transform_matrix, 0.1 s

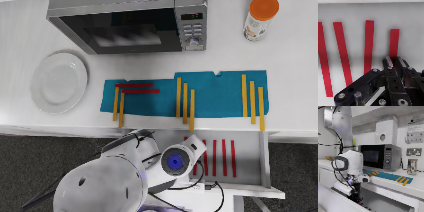R 273 -126 -178, 1 0 -100, 0 100 0, 12. Camera 293 -198 714, 20 21 -96, 5 -98 -20
matrix: -1.000 0.001 0.007 0.273 0.001 1.000 0.002 -0.126 -0.007 0.002 -1.000 -0.178; gripper: 0.012

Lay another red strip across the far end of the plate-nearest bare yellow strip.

matrix: -1.000 0.012 -0.008 0.272 0.011 1.000 0.011 -0.124 0.009 0.011 -1.000 -0.170; gripper: 0.000
